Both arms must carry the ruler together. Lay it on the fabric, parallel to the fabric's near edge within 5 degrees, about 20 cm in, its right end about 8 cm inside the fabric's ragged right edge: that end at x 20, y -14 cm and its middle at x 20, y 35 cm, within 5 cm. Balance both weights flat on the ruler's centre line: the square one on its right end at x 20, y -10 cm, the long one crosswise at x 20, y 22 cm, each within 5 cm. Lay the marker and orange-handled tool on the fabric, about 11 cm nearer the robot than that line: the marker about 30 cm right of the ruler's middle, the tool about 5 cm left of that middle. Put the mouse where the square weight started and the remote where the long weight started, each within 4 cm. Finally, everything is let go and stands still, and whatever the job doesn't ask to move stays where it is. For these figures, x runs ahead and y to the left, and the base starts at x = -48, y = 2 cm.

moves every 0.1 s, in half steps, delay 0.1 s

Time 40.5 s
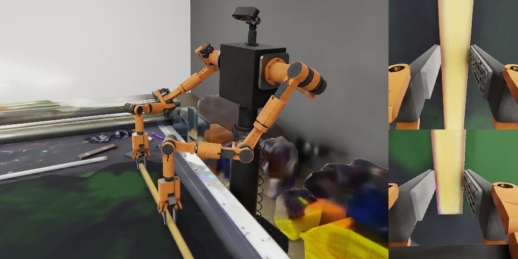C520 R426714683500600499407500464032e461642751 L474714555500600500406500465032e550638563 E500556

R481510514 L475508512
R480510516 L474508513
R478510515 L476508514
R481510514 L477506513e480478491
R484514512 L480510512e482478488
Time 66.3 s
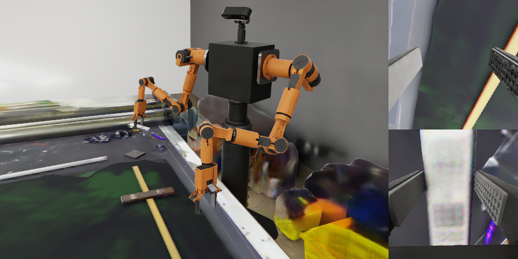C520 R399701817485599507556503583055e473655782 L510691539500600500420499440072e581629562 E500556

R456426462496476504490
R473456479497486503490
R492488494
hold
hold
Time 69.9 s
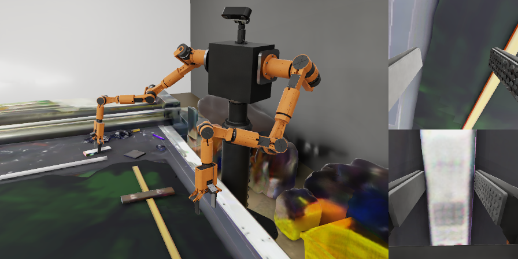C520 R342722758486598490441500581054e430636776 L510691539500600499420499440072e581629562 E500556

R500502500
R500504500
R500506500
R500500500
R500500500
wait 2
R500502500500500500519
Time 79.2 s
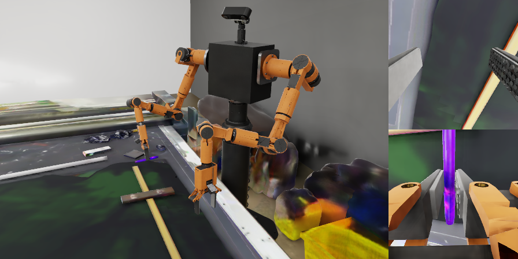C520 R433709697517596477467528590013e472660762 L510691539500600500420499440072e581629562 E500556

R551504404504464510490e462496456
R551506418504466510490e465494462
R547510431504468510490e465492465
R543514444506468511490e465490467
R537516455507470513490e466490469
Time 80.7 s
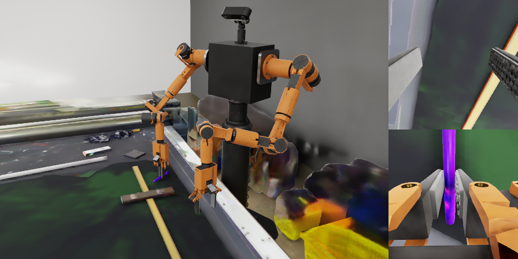C520 R455719666500600500416500554013e450654741 L510691539500600500420499440072e581629562 E500556

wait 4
R500502500
R500504500
R500506500
R500506500
R500506500
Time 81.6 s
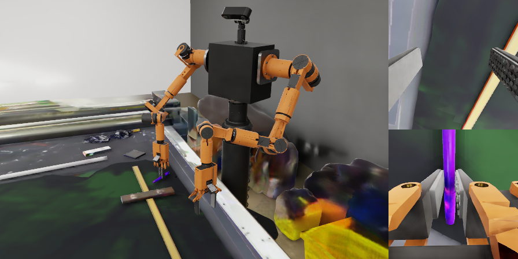C520 R455719666500600499416501554013e450654741 L510691539500600500420499440072e581629562 E500556

R500504500
R500504500
R500506500
R500506500
R500500500
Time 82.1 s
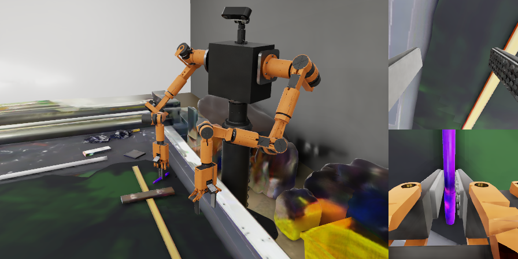C520 R455720666500600499416501554013e450654741 L510691539500600500420499440072e581629562 E500556

R500500500
R499500501
R500498500
hold
R500500500500500500522
R500500500500500500522
R500500500500500500519
R500500500500500500505
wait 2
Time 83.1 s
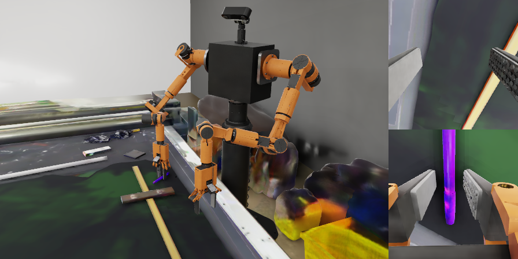C520 R455720666500600499416501554033e450654742 L510691539500600500420499440072e581629562 E500556

hold
R500464500
R500428500
R491426528497506492510
R486438562497510483510
R480444579499512482507
R481442575499512482500
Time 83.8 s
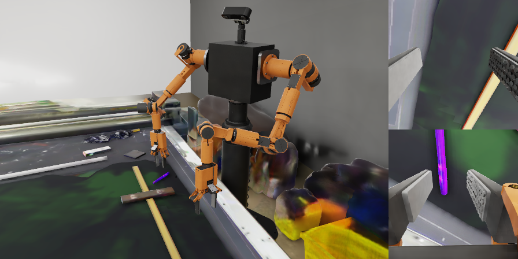C520 R454705674508600498418508557041e446651746 L511691539500600500420499440072e581629562 E500556

R483444573499514482500
R483442573497514480500
R483442576497512480500
R481442575499512482500
R490468544500508489500
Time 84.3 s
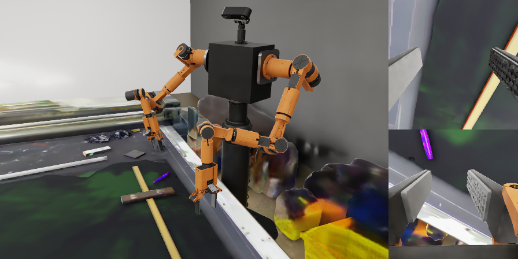C520 R450689693526596494428523566041e441648762 L511691539500600500420499440072e581629562 E500556

R497492511
hold
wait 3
R497500500e501500501
R487500496496500501500e504502504
R473500493492502503500e510504507
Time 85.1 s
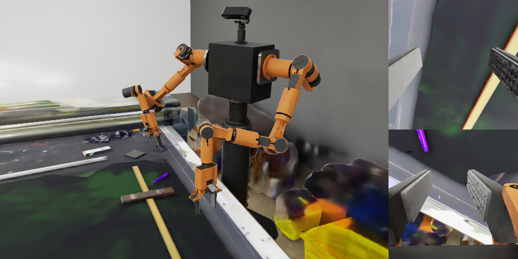C520 R448687697528596493431525568041e440647766 L510691539500600500420499440072e581629562 E500556

R459500490489504506500e513506510
R446498491486504508500e517506511
R432498497484506510500e520508514
R419500504484508513500e523508517
R407502517486508514500e524508518
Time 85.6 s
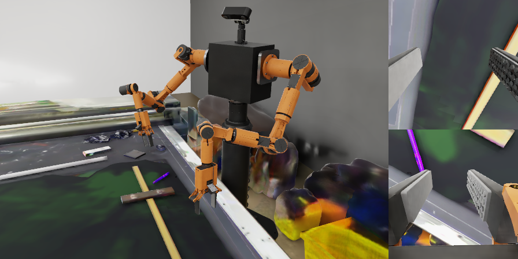C520 R434686695521596481431528566041e444649769 L510691539500600500420499440072e581629562 E500556

R397504535487508516500e527508521
R388508555490510518500e531508526
R382510577493512521500e532508527
R381514601497514523500e534506531
R386518627503514523500e532504533
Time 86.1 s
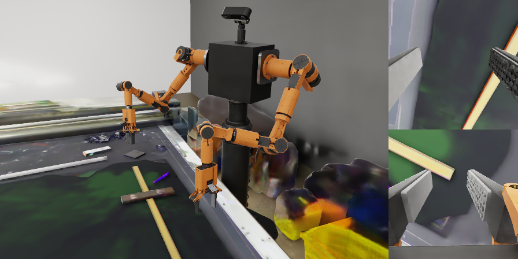C520 R404687709501595470431522569041e452650775 L510691539500600500420499440072e581629562 E500556

R396520651508512520500e532502533
R407524676513514518500e532500536
R426524695517514517500e534500537
R447522710523512514500e534498537
R466522719525510511500e532496538
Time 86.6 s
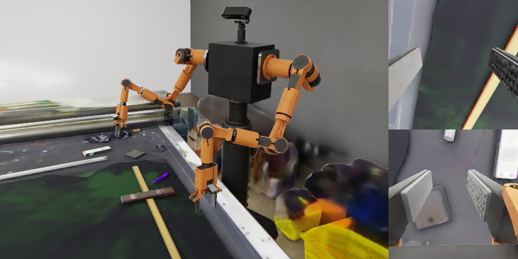C520 R380692748482596479435504576041e459651783 L511691539500600500420499440072e581629562 E500556

R486518722525510509500e531494537
R507514718525510503500e528492537
R526510711527510499500e525490534
R537504697525508497500e524490533
R547500678524506496500e524492530
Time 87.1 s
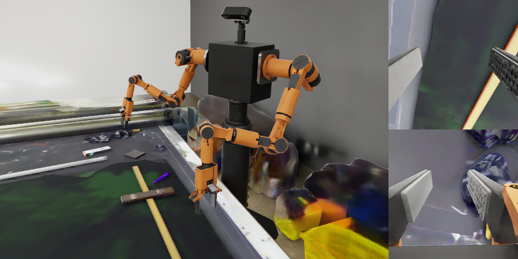C520 R379696810476597507441480578041e467649793 L511691539500600500420499440072e581629562 E500556

R552498657520506494500e521492527
R550496630517504494500e517492523
R546494603514504494500e515494518
R536496574510504496500e510494513
R521498541506502497500e504496507
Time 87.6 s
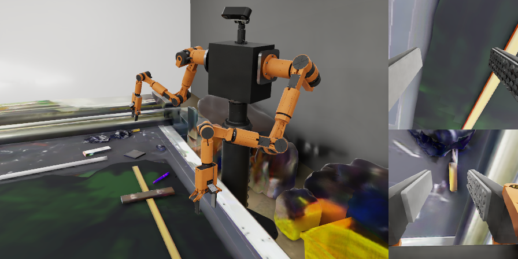C520 R391695845480595524443469576041e472647799 L511691539500600500420499440072e581629562 E500556

R508500514e500498503
R501500504
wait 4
R497512506e499498501
R491542517497496497500e493496504
R487574527494494494500e486492506
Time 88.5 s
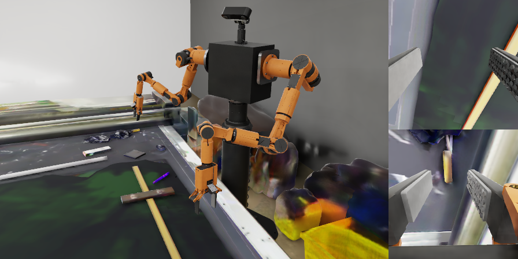C520 R392698850482595525443469576041e472646800 L510691539500600500420499440072e581629562 E500556

R489590528492494494500e483492506
R491582523493494496500e483492506
R497556514496496499500e490494504
R499522504e496498501
hold
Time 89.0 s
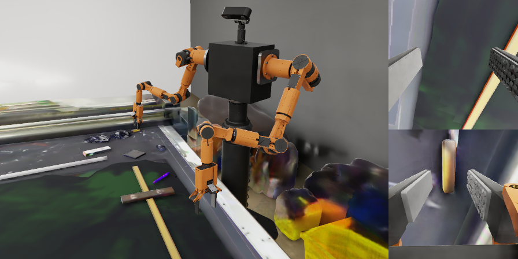C520 R391716856485597519438475574041e470645801 L510691539500600500420499440072e581629562 E500556

hold
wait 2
R497512500500502500495
R493522499500502500495
R490526499
R494520500
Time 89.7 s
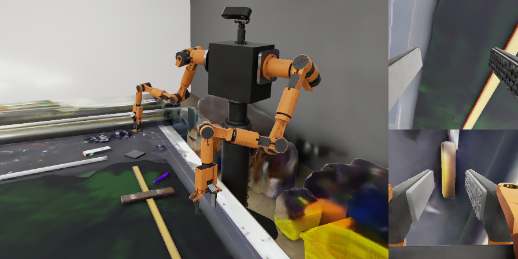C520 R390718855484597519438475575037e469645800 L510691539500600500420499440072e581629562 E500556

R497514503
R499508501500502500464
R500502500500502500464
R500500500500500500477
R500500500499500499485
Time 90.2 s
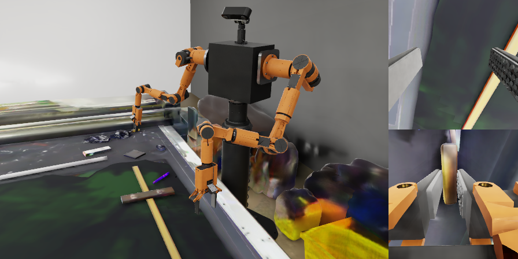C520 R389721856484597519439475575016e468645800 L510691539500600500420499440072e581629562 E500556

R500500500500500500485
R500500500500500500485
R510496507
R518496513
R514498511
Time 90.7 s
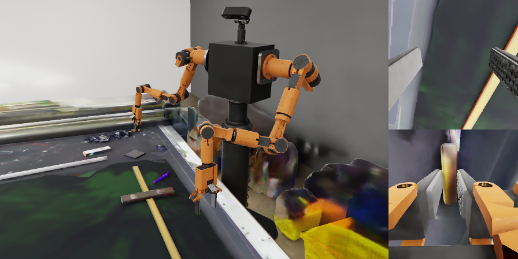C520 R389721856485597519439475575016e468645800 L511691539500600500420499440072e581629562 E500556

R516488507
R521478507
R530444496
R534414483
R514418452496492499490
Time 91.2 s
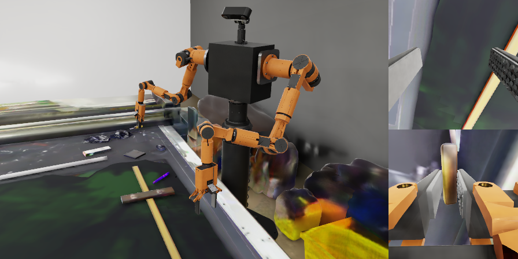C520 R395715857485597519439476575016e472645802 L511691539500600500420499440072e581629562 E500556

R493430425492486497490
R486434415490484499490
R485434417490484499490
R483436415489484497490
R482432417490484499490
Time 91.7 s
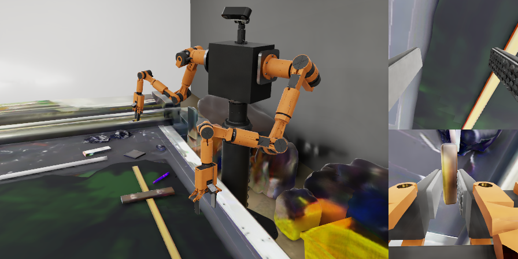C520 R395693837485598509429483569016e471644802 L510691539500600500420499440072e581629562 E500556

R483432415490484499490
R483432415489484497490
R482432417490484499490
R482432417490484499490
R483432415490484499490
